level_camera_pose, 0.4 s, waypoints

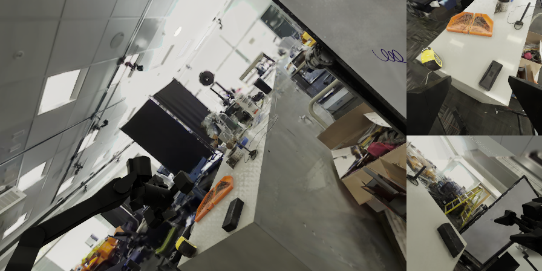R -272 146 706, 1 71 71, 100 0 -2, 86. Camera 342, -8 7 99, 65 76 0
R432536426501571571600500498086

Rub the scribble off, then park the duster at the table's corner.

R437558433522579557592503461086
